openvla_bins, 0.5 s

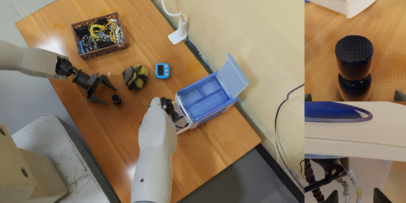R 62 54 1087, 15 15 98, -55 -81 21, 30. L -175 -21 1109, 83 53 20, -48 84 -25, 69. Camera 1089, -2 -29 -96

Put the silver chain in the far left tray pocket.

128 132 134 128 126 124 91 137 135 130 128 128 128 198
